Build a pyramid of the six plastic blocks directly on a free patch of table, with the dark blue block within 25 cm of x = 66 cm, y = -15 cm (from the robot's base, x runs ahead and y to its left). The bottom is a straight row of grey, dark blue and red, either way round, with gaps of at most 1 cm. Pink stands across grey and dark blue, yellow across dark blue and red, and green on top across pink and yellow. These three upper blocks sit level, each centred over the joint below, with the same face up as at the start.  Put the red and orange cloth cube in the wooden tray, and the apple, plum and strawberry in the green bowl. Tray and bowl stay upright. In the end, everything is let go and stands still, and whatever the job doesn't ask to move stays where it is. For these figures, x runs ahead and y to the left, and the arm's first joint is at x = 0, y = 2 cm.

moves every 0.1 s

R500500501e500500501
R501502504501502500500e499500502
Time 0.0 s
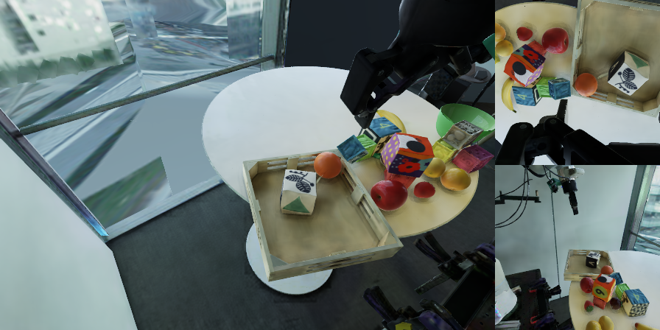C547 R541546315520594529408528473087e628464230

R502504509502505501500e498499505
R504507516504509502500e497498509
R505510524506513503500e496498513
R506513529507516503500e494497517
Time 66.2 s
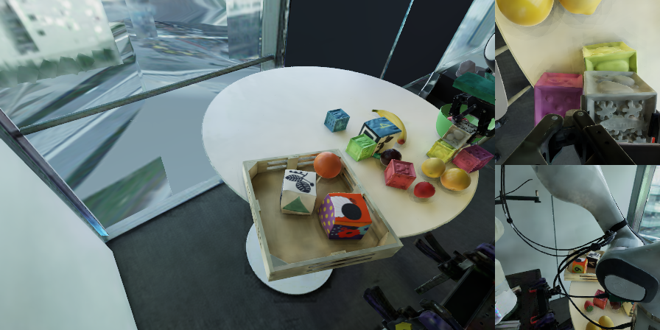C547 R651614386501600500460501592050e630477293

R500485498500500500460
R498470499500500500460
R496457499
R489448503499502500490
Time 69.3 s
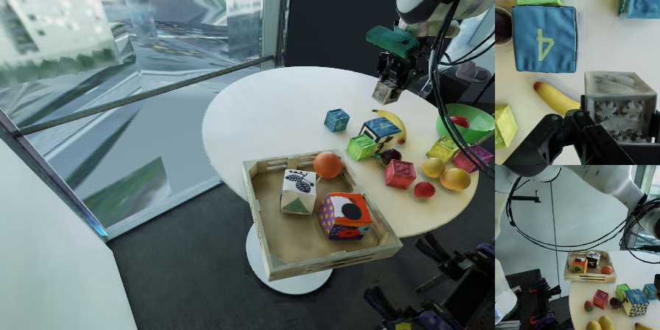C547 R602599420503600500466501594050e615491306

R441522535499503502490e483548532
R460517526499502502490e489537524
R479511518e496525516
R492507512
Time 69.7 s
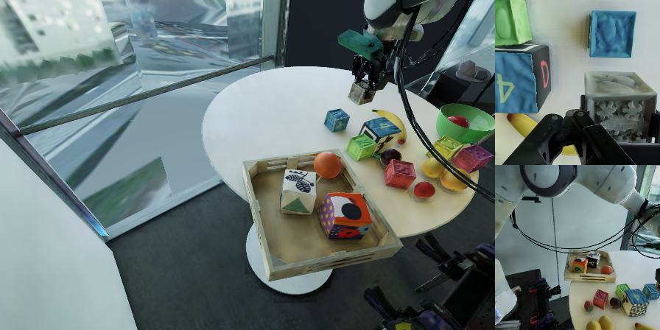C547 R589603426503600499467501594050e611501312

R498505508
R500504505
R500504504
R501505504
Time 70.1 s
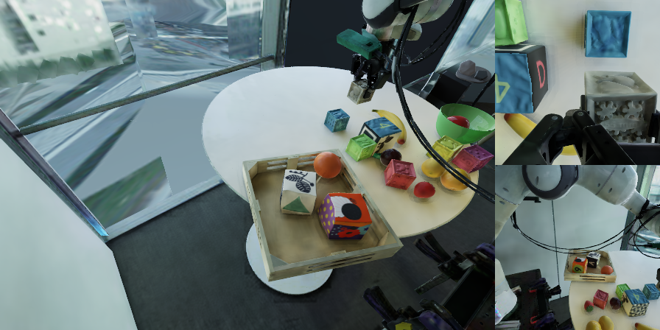C547 R589603427503600500467501594050e611502313

R500505503
R499504502
R498502501
R497500500
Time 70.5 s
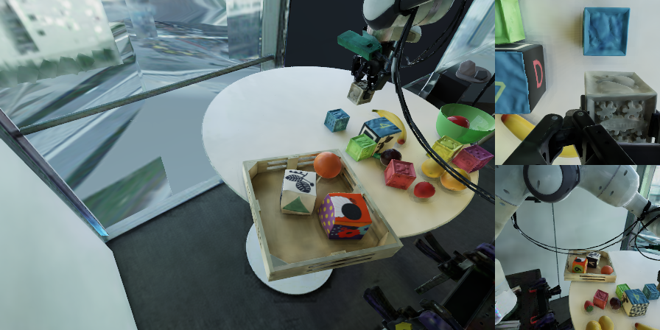C547 R589605428501600499468501595050e612503314

R497499499
R498499499
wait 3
R500514499
R500529498
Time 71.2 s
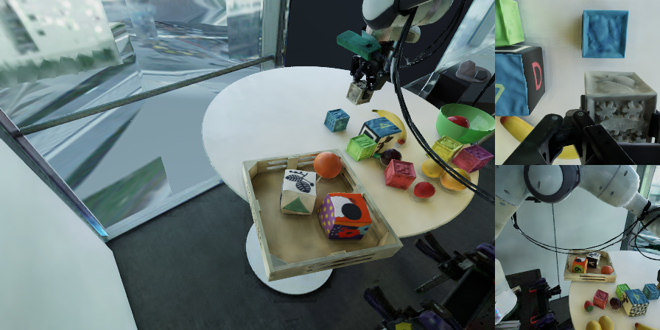C547 R589606428501600499467502595050e611504315

R500529499
R500536501
R499539502
R499542503
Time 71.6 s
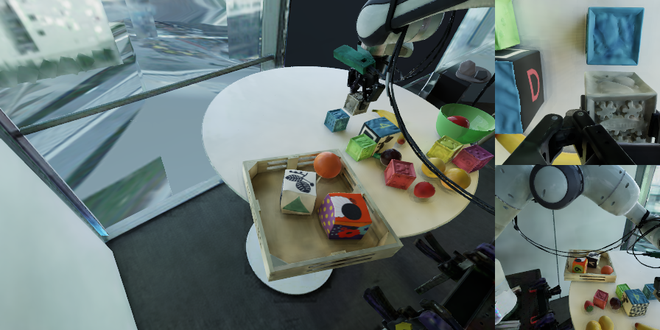C547 R589616427502600497468503595050e611508317

R499544503
R497536502
R495528502
R495515503503500501490
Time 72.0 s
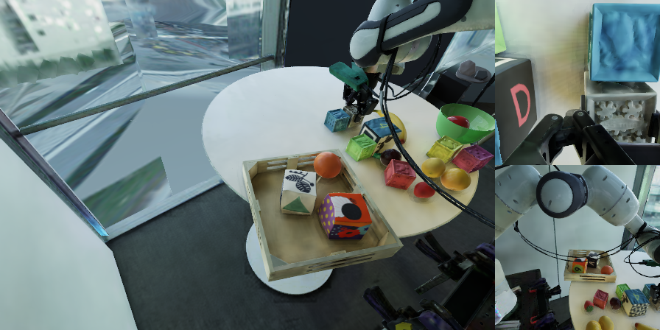C547 R589627426502600497467503594050e610513319

R496506504503500501490
R497500504
R498499503
R498499503
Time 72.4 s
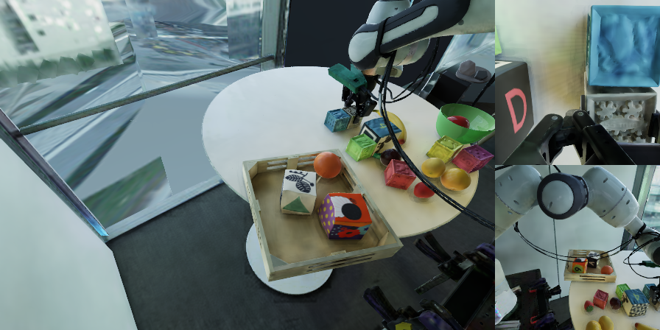C547 R588628427501600498467502595050e610513319

R498499502
R499500501501500501537
R499501499501500500537
R500501498500500500537
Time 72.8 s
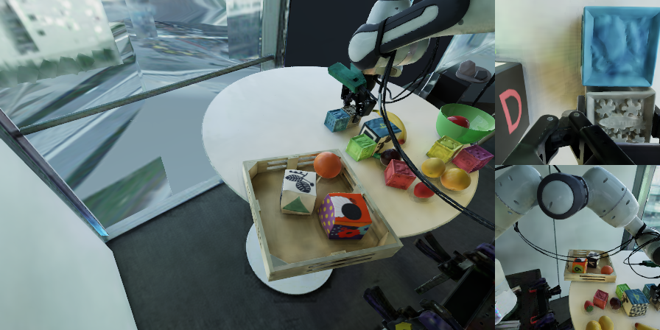C547 R588627428500600499468501595060e610513319

R500501498500500500531
R501480497500500500523
R500458498500500500514
R502446494500500500506
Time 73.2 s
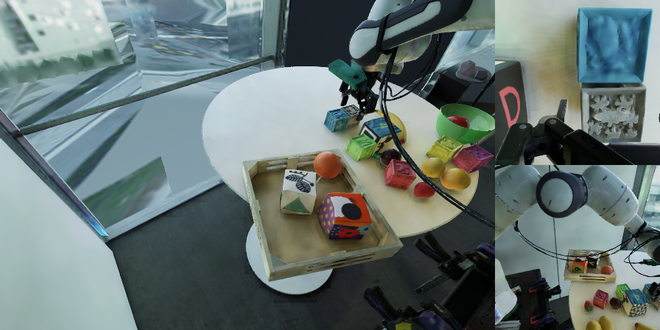C547 R587623429500600501468499595087e610511318

R504441487
R508442473
R512444462497500498500
R511462465497500498500
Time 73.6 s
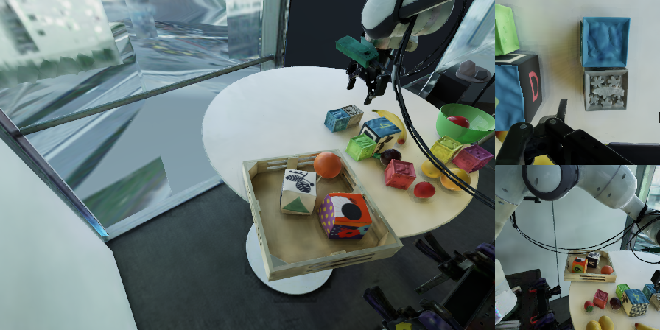C547 R587607426498600502468498595087e612501313

R510477472497499498500
R509490480497499497500
R508498487498499497500
R507501491498499497500
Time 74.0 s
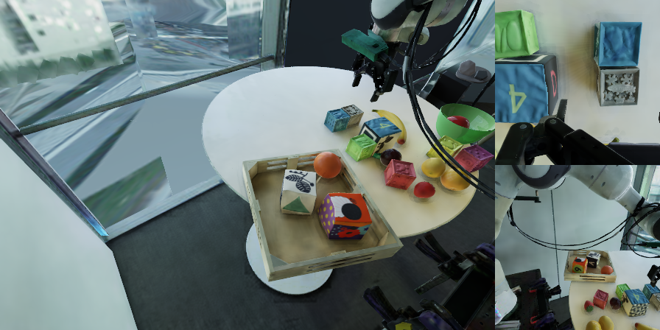C547 R588603421498600501468499595087e613495309

R507500494498499497500
R506497496499499497500
R504496498
R502496499
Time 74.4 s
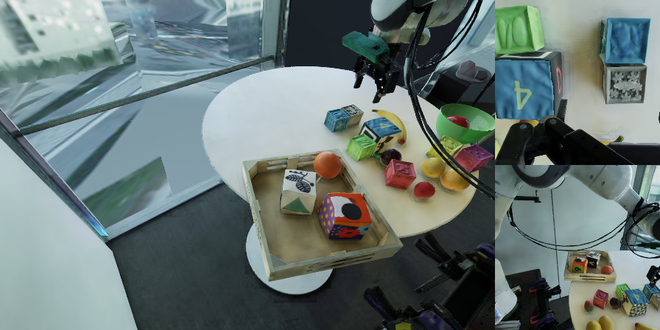C547 R589603420500600500468500595087e612495309

R501497499
hold
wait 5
R501501500500499500500e501499500
R503502497501495500500e502496497
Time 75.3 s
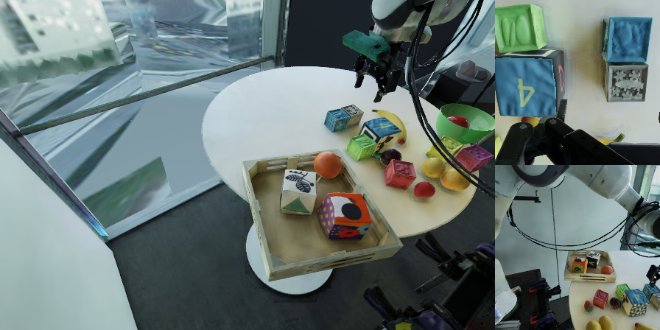C547 R590602419501600499467501594087e612494308

R506503493502490500500e504490493
R509503487503483500500e507483488
R512503481505477500500e510476482
R514503473506471500500e513470476
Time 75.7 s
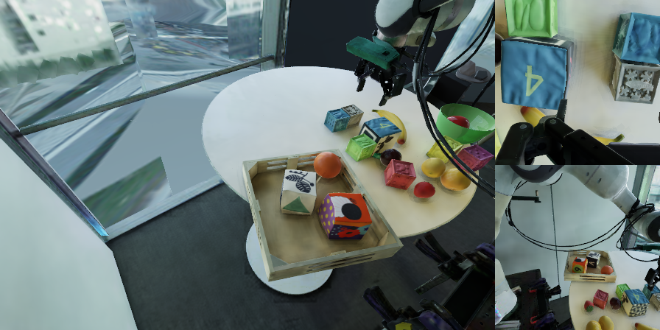C547 R593604416503600501453500588087e613491306

R515503464507467500500e516466470
R515503456507463500500e519463465
R514502448507460500500e520462461
R513501443507458499500e521462458
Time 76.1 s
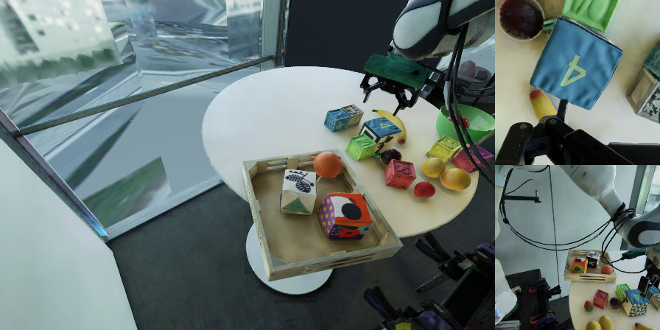C547 R597607406503600508425497566087e616483298

R512500439508457498500e521463455
R511499436508457497500e520466454
R509499436508458497500e518469454
R508498439508461497500e517473455
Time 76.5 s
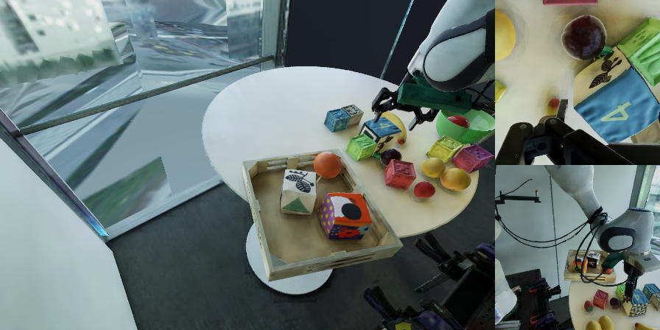C547 R600609388502599515404498529087e620474287

R507496445508464497500e515477458
R506495453507469497500e513481463
R505494463506475498500e510485469
R504493477505483499500e508490477
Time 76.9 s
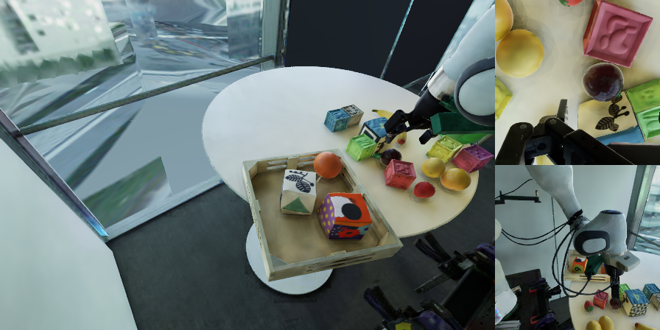C547 R602611372500598519400500500087e623470278

R502492490505489500500e506494486
R501492500504494500500
R501492505504496500500
R501493508503497501500
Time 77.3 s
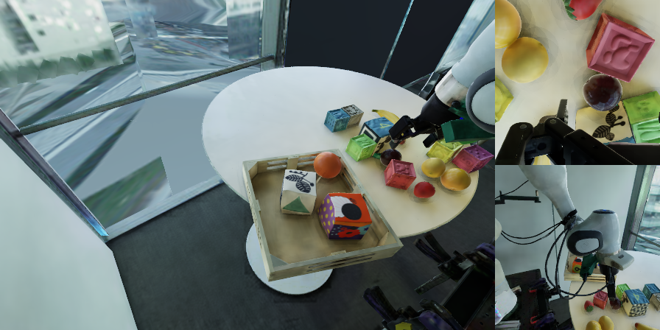C547 R602610369500598520400501494087e624468275

R500494509503498501500
R500494509503499501500
R500495507
R500496505
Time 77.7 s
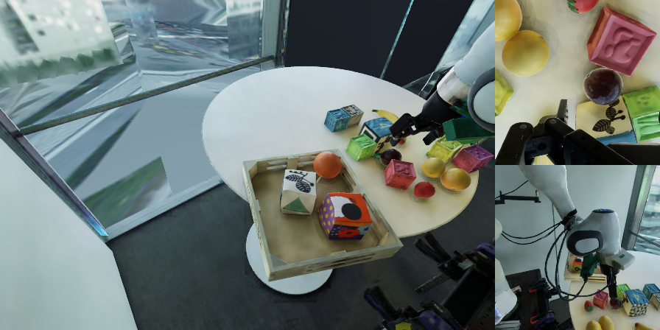C547 R602609371499598522400501494087e624468275

R499498503
R499499502
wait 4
R499515505
R499529508
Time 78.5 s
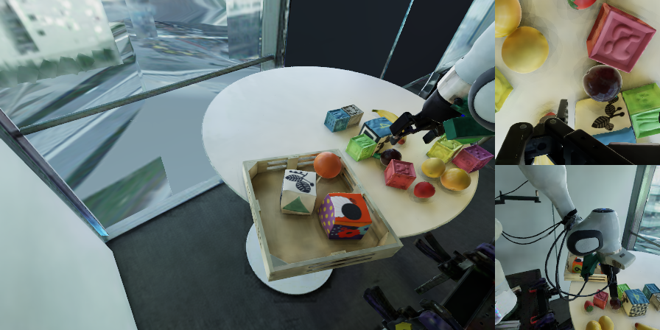C547 R602609371499597523400500493087e624469276

R498544512
R499554514
R500559517
R499550515
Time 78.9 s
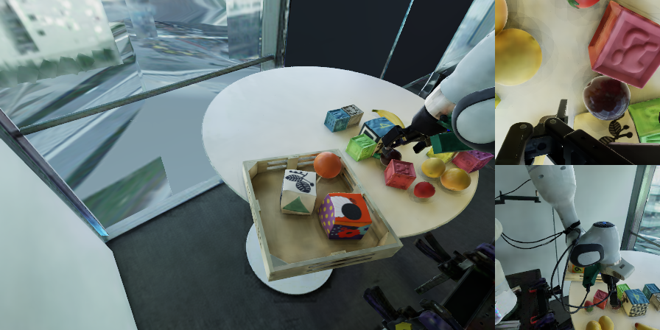C547 R602621373498597523400500492087e623473286

R498538513
R497527511
R497516508
R498509506
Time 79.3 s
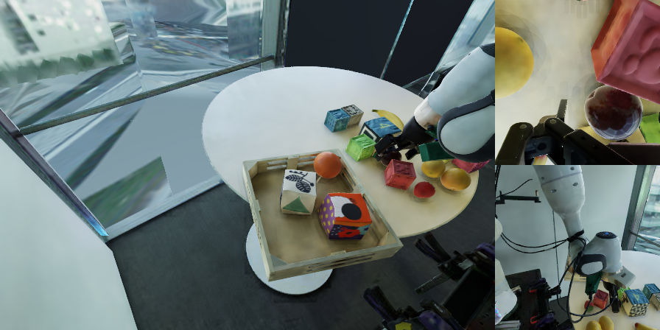C547 R602628376498597522400500492087e621478293

R499506504
R499505502
R499505501
R499506501
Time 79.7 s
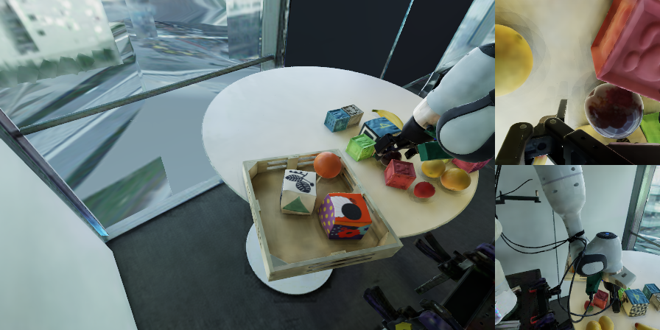C547 R602628376498597523400500492087e621478294

R499506501500501499460
R499505501500501500460
R500503501500500500460
R501501501500500500460
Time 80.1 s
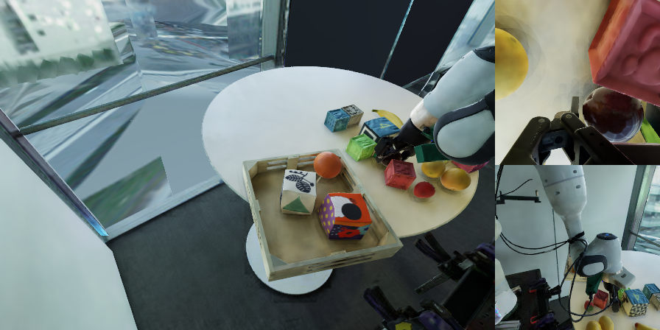C547 R601630376499597523400500493062e620479295

R501500501500500500460
R500499500500500500460
R500492500500500500460
R500485500500500500460
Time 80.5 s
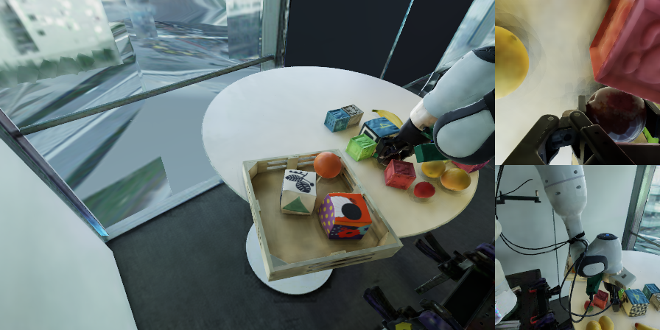C547 R601630377499597523400500493055e620479294

R500463499500500500460
R501442497
R506433496498503500490
R511432496497506501490
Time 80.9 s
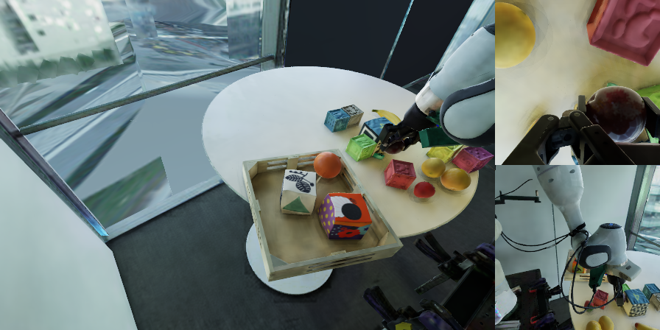C547 R601618380499597524400501495055e622474287

R523434498496512502490
R532437500495517502490
R526455498496513502490
R515473495497508502490
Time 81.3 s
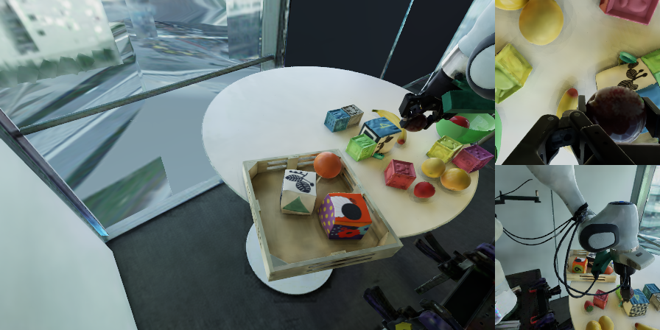C547 R609601382502597522400500509055e626469277

R505489491497504502490
R500498490497502501490
R500499490497501501490
R499499491497501501490
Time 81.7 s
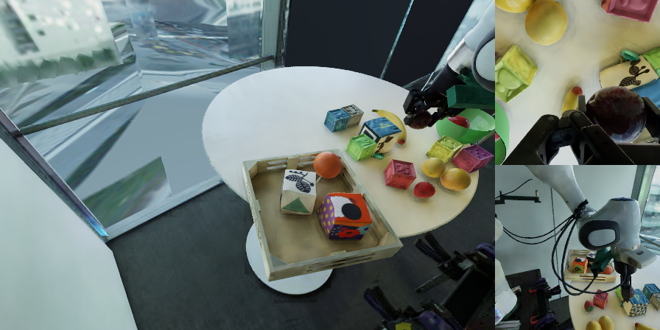C547 R610600382502598521401499511055e626468275

R499498492
R499497494
R500496496
R501497498
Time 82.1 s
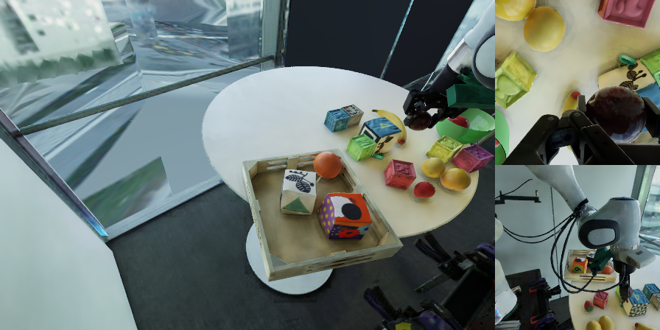C547 R609600380501598519401499512055e626468275

R502498498
R502499499
hold
hold
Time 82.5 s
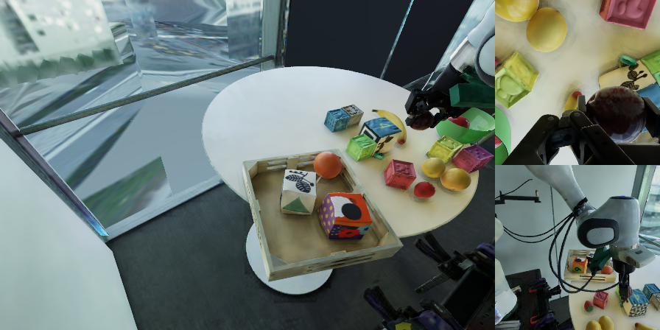C547 R610599380501598520401499512055e627467274

hold
hold
hold
R503501504500502500490e500501504
R514501515499507501490e501504511
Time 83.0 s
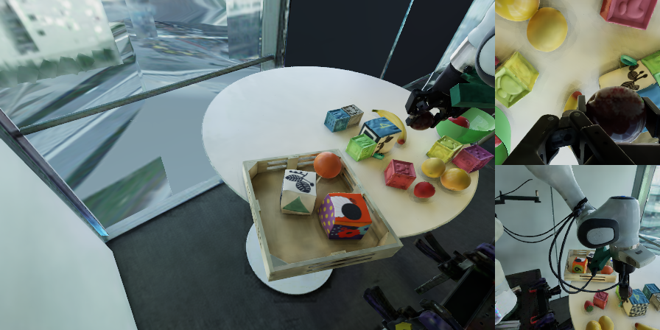C547 R610599380501598519401499512055e627468274

R530501529497514501490e504509523
R551502546495522502490e507515537
R570506561494529502490e511523551
R586511569493535503490e516531563
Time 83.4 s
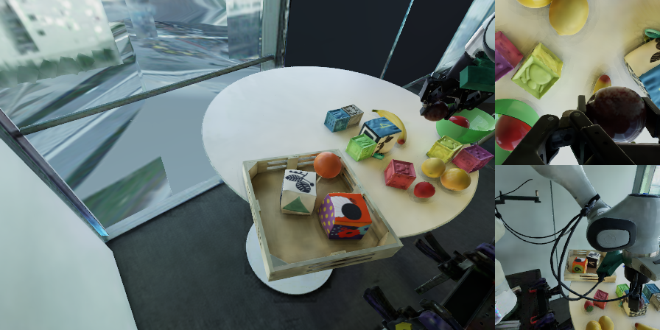C547 R625597389502599515405497531055e630470279

R597517570492538503490e521538569
R602521566491539503490e526544571
R603524559491538503490e529548568
R597524550492536503490e530550561
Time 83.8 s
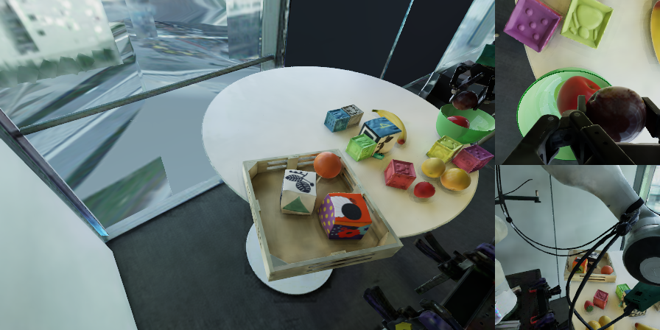C547 R657599403501600506423497564055e637478294

R586524541493532502490e528548553
R569521532494526501490e524543543
R546518524496519500490e516534532
R524514519497512499490e508525523
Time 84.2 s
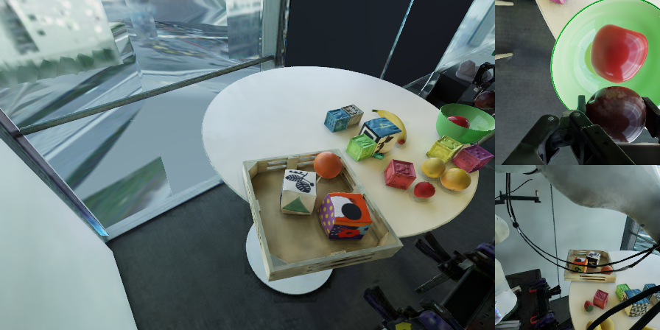C547 R678603409499600501440498580055e645487303

R509511514498507498490
R502508511498505498490
R501507508498504498490
R501507507499504498490
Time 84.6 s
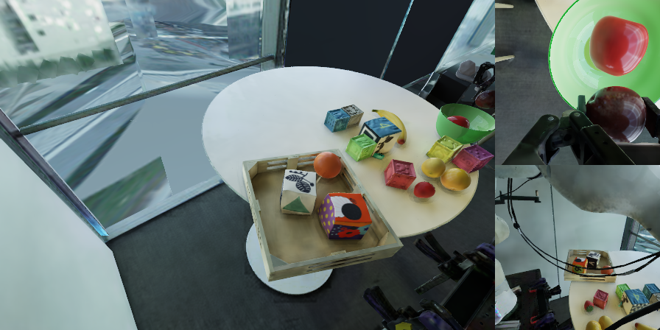C547 R679603411498600501442499581055e646489305

R501508507499504498490
R501508506499503498490
R502507504
R504504502
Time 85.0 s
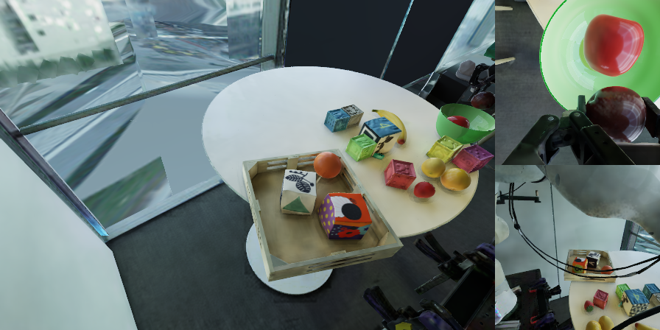C547 R678605412499600500444499583055e645491307

R504501500
R504498499
R502497498
R501498498
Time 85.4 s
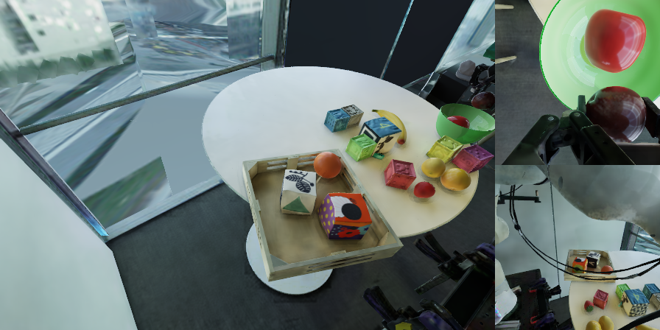C547 R679605413500600500445500583055e645491307

R500498498
R499499498
R499499498
R499499498
R499499498
R499499498
R499499498
R499499498
R499499498
R498514498
R497529499
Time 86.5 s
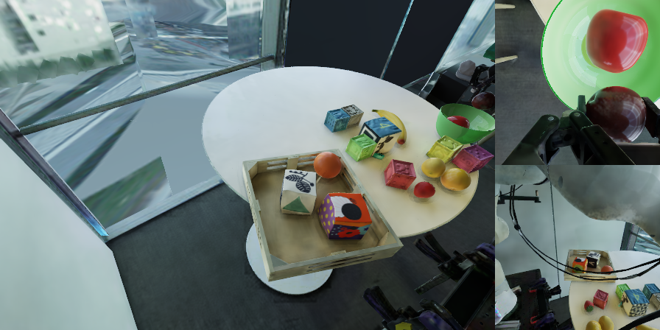C547 R679606412500600499444501583055e645491308

R498528500
R499530504
R500529507
R500526508
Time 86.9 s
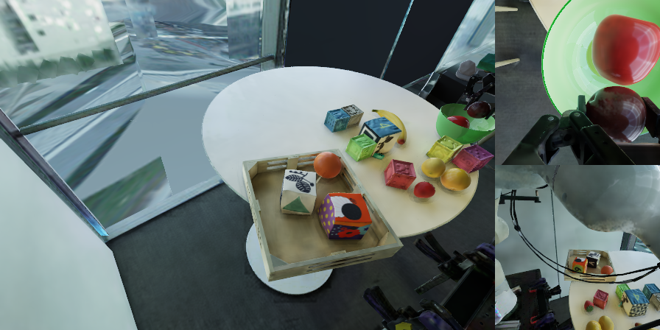C547 R679613410500600497444502583055e645493309

R500525508
R500518508
R500513508
R500509508
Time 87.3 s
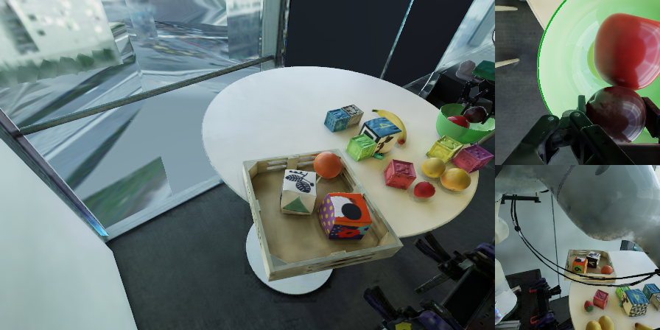C547 R679617410500600497444502583055e646495310

R500507508
R500506508503500500514
R500507507502500500512
R500505505501500500512
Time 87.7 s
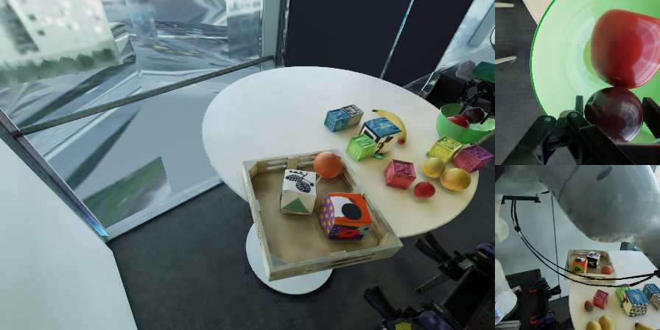C547 R679618412501600499444501583063e646496311

R500503503500500501507
R500483502
R500464502
R495454497500504501500
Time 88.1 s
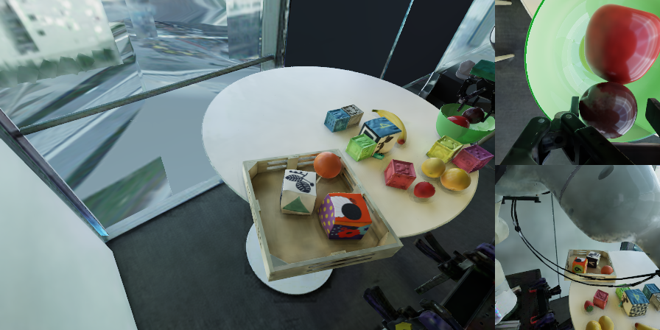C547 R679615414501600501444500583067e645495310

R490449490499507501500
R481446481498513501520
R472446473498517501520
R476461473498513500519
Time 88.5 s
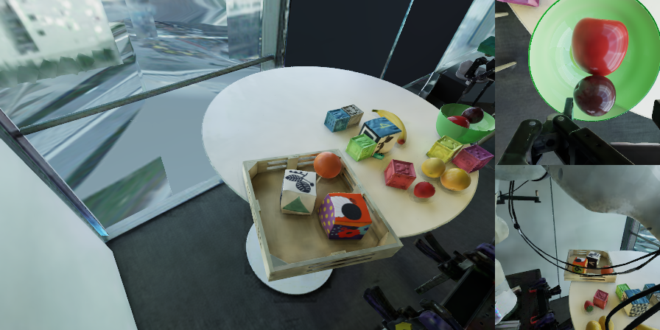C547 R674601414500600502455498589081e644489306

R484475475497508500510
R493488478497503500500
R500496481497502500500
R502498484497501500500
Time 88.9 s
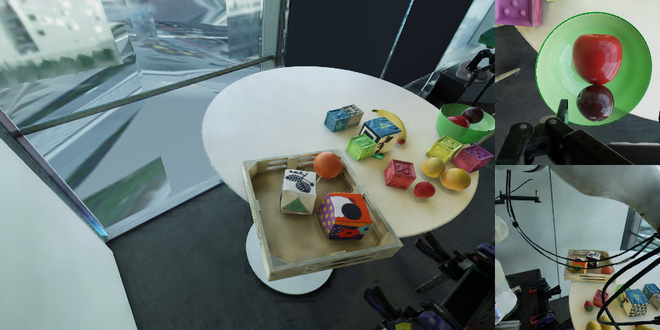C547 R672598411500600501459499591087e641485302

R501497486
R499495490
R498494493
R497495496
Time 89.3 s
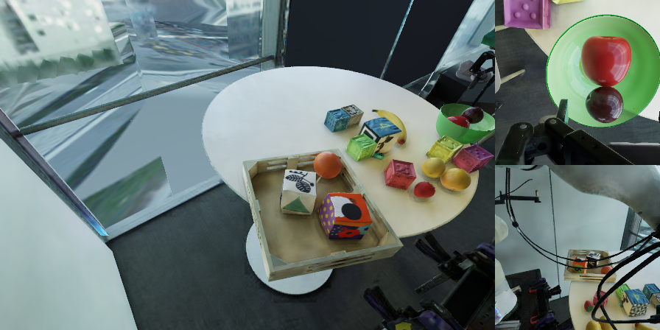C547 R672597408500600500459500591087e641484301

R498497498
hold
R501502501
R501502502
